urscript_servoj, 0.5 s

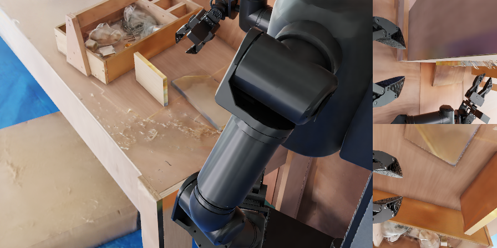R joints -14 -16 -9 -80 79 -15 55, 561 -375 79, 59 -1 -81, 81 8 59, 38. L joints -19 21 -109 -62 124 -17 -54, 136 -120 10, 31 -95 -1, 0 -1 100, 55. Camera -168 754 1037, 38 -60 -70, -84 -54 0
servoj([-0.2372, -0.2716, -0.1602, -1.3983, 1.3707, -0.2653, 0.9638]) # right
rq_move(151) # right
servoj([-0.3376, 0.3597, -1.9092, -1.0888, 2.1678, -0.2889, -0.9464]) # left
rq_move(103) # left

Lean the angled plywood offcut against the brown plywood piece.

servoj([-0.4927, -0.2639, -0.1209, -1.1509, 1.7268, -0.7568, 0.9245]) # right
rq_move(101) # left
